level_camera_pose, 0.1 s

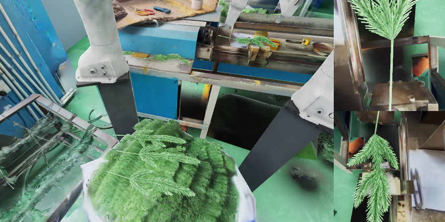R 504 300 854, -17 97 15, 29 -10 95, 78. L 305 363 901, -17 98 11, -36 4 -93, 35. Camera 380, 0 75 67, 100 0 0
R626575464483597515529490595078 L576591475483598511464504407035

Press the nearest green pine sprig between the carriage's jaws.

L572586476484598511462503408036
